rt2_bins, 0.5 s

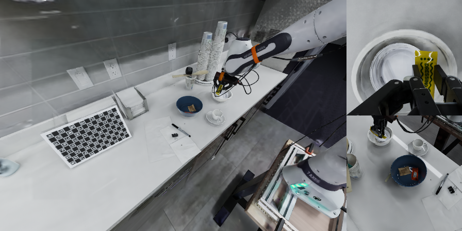R 618 -126 78, 9 -3 -100, 92 39 7, 23. Camera 274 599 601, 51 -43 -74, -63 -78 1

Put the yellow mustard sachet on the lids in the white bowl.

0 128 128 117 128 128 128 218
